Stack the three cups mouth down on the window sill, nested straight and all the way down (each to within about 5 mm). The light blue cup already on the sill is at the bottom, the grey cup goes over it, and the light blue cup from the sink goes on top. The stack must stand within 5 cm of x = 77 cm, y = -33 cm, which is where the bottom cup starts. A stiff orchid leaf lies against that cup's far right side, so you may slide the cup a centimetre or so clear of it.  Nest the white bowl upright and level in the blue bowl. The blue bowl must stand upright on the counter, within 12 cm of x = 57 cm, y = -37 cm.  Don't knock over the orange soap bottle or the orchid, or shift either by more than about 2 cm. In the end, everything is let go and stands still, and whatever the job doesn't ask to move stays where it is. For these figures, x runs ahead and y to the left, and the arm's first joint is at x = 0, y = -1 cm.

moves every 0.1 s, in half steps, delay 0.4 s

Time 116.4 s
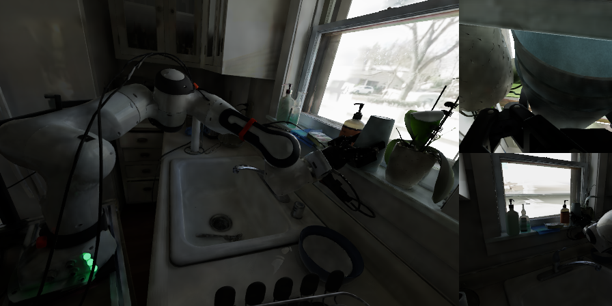C525 R615538383583446510488500599081e453535409

R499482494
R499484496
R498492498
hold
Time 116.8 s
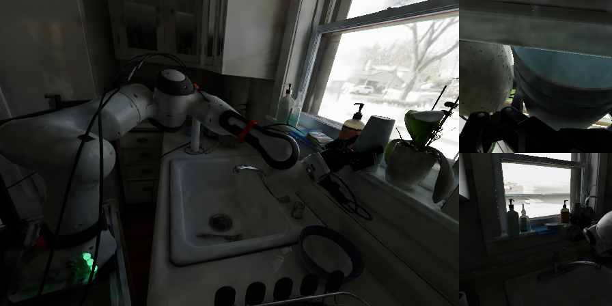C525 R615540384584446510489500599087e453535409

hold
R467502499
R439502496
R420500495
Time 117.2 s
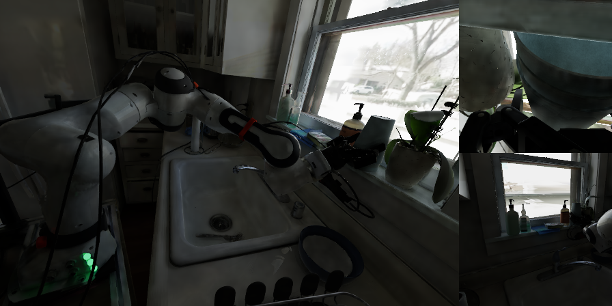C525 R616538383584446509489500599087e453533409

R402492496
R396484495
R397480493501494496500
R420480493503494495500
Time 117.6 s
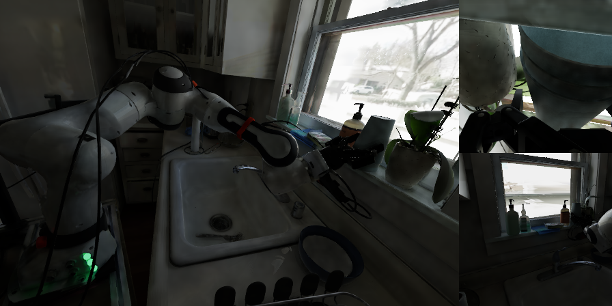C525 R612539382585447508491500600087e449532410

R434474493503494493500
R444468495503494493500
R451464496503494493500
R455462497503494493500
